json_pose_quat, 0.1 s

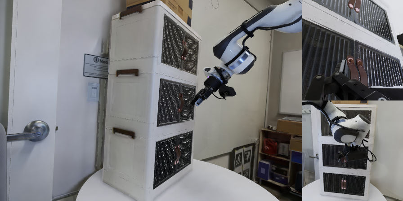R 707 -68 412, 37 51 -78, -80 59 0, 88. Camera 154 571 440, 82 -57 -2, -57 -82 6
{"arm": {"position": [0.707, -0.068, 0.412], "rotation": [0.296, -0.424, 0.842, 0.152], "gripper": 0.088}}

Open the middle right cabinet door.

{"arm": {"position": [0.704, -0.066, 0.411], "rotation": [0.296, -0.423, 0.843, 0.152]}}
